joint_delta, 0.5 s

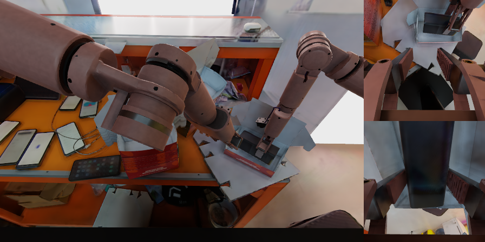R joints -18 55 38 -94 80 109 17, 406 -277 76, 0 0 -100, 75 -66 0, 56. L joints -38 105 6 -81 -97 58 -82, 349 -113 195, 34 -39 -86, -60 -79 12, 41. Torso joints 81. Base. Head 0 46. Camera 58 0 576, 69 0 -72, 0 -100 0

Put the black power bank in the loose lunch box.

R494500497497496494499460 L500500500500500500500499 B500500500 E500499
